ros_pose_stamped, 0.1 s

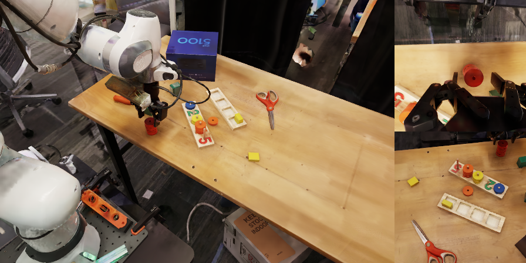R 388 92 60, -12 -1 -99, -8 100 0, 59. Camera 20 -427 698, 50 43 -75, 65 -76 0
pose: {position: {x: 0.3875, y: 0.0922, z: 0.0603}, orientation: {x: 0.039, y: -0.998, z: 0.001, w: 0.058}}
gripper: {position: 0.0594}

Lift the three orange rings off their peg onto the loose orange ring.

pose: {position: {x: 0.3877, y: 0.0914, z: 0.0686}, orientation: {x: 0.039, y: -0.998, z: 0.001, w: 0.058}}
gripper: {position: 0.0600}
